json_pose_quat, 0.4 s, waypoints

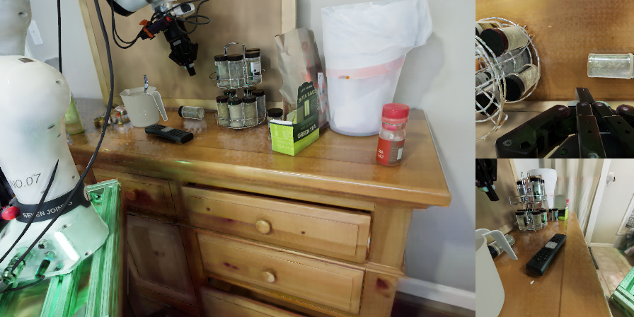R 384 453 173, 21 -20 -96, -61 74 -28, 0. Camera 222 -590 354, 24 86 -45, 94 -32 -10
{"arm": {"position": [0.384, 0.453, 0.173], "rotation": [0.065, -0.334, 0.932, -0.128], "gripper": 0.000}}

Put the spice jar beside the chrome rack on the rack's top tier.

{"arm": {"position": [0.369, 0.458, 0.152], "rotation": [0.017, -0.579, 0.806, -0.122]}}
